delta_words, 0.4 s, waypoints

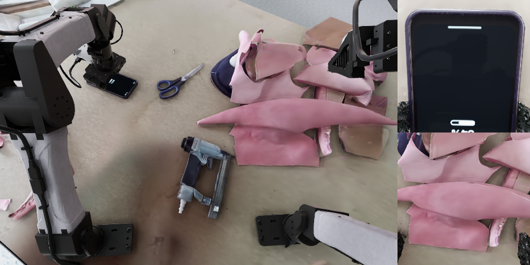R 291 257 242, -3 89 46, 100 0 8, 94. L -303 547 427, -28 96 10, 40 2 92, 83. Camera 566, 2 92 39, 100 -2 0

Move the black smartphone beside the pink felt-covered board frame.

L left 4 up 1 away 3 tipaway 1 close 28
